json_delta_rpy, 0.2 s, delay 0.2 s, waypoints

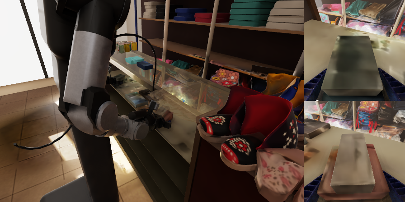R 311 -82 19, 84 42 -34, 45 -89 0, 103. L 342 561 18, 87 36 -34, 39 -92 0, 102. Camera -163 -675 553, 50 72 -49, 82 -57 0

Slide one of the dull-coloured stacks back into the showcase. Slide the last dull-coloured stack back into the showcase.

{"right": {"position": {"x": 0.3, "y": -0.1, "z": -0.3}, "rotation": {"roll": 0.3, "pitch": -0.5, "yaw": 0.5}, "grip": 0.53}, "left": {"position": {"x": 0.0, "y": 0.2, "z": -0.4}, "rotation": {"roll": 0.0, "pitch": 0.1, "yaw": 0.0}, "grip": 0.44}}
